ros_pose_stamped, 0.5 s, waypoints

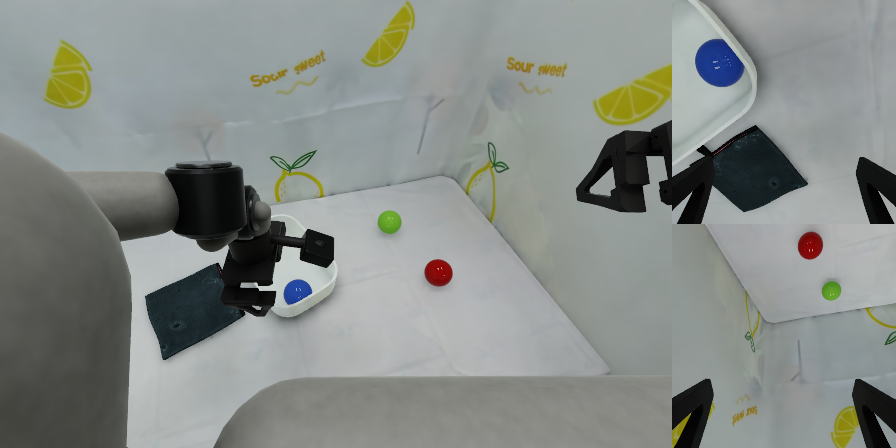R 320 -244 403, 56 4 -83, -2 100 4, 89. L 350 170 192, 2 -1 -100, -100 2 -2, 89. Base. Camera 61 59 626, 69 0 -72, 0 -100 0
right_pose: {position: {x: 0.3205, y: -0.2440, z: 0.4026}, orientation: {x: -0.002, y: 0.956, z: 0.019, w: 0.293}}
right_gripper: {position: 0.0889}
left_pose: {position: {x: 0.3499, y: 0.1696, z: 0.1923}, orientation: {x: -0.701, y: 0.713, z: -0.009, w: 0.002}}
left_gripper: {position: 0.0891}
base: {forward: 0.0000, left: 0.0000, turn_left: 0.000}

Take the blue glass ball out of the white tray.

right_pose: {position: {x: 0.3475, y: -0.2217, z: 0.3411}, orientation: {x: 0.103, y: 0.948, z: 0.167, w: 0.252}}
left_pose: {position: {x: 0.3830, y: 0.1610, z: 0.1654}, orientation: {x: -0.561, y: 0.827, z: 0.022, w: -0.026}}
left_gripper: {position: 0.0829}
base: {forward: -0.0001, left: 0.0001, turn_left: 0.000}
